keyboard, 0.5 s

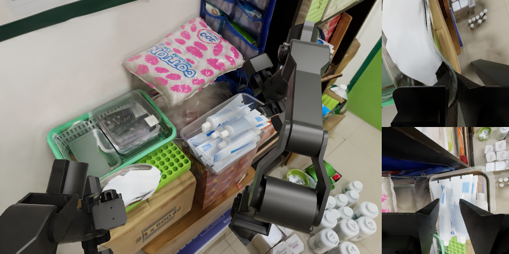R 181 484 462, -12 88 46, 42 47 -77, 32. L -191 580 171, 12 95 29, 31 24 -92, 5. Camera 657, 0 79 61, 100 0 0

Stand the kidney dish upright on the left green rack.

R> a14 s4 k3 q3 j1 x1 L> f7 x5
